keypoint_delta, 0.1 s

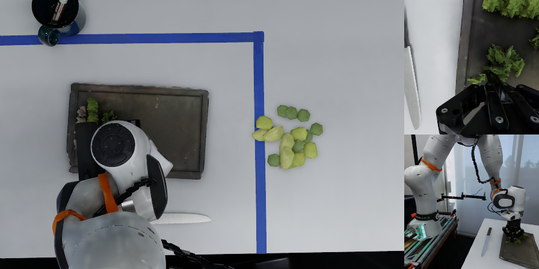R -139 1082 38, -1 100 2, -8 -2 100, 8. Camera 1117, 0 100 7, 100 0 0

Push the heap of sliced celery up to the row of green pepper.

R467507505502499492503500501
